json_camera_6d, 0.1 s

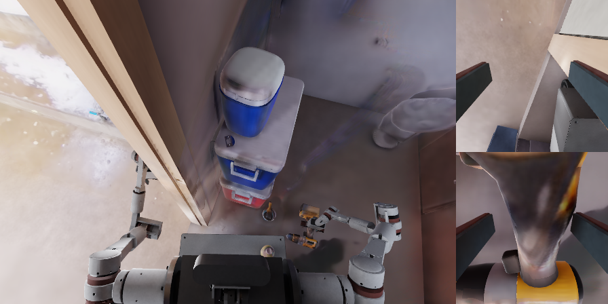R 536 502 1539, 5 45 89, 95 26 -19, 78. L -385 167 1256, 0 49 87, 100 1 0, 78. Camera 1716, -2 -46 -89
{"right": {"position": [0.536, 0.502, 1.539], "rotation": [0.312, -0.855, 0.415, 0.948, 0.255, -0.188], "gripper": 0.078}, "left": {"position": [-0.385, 0.167, 1.256], "rotation": [0.007, -0.873, 0.488, 1.000, 0.006, -0.003], "gripper": 0.078}}

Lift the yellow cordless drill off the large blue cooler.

{"right": {"position": [0.531, 0.562, 1.540], "rotation": [0.280, -0.854, 0.439, 0.959, 0.231, -0.162], "gripper": 0.039}, "left": {"position": [-0.385, 0.167, 1.256], "rotation": [0.007, -0.873, 0.488, 1.000, 0.007, -0.003], "gripper": 0.078}}
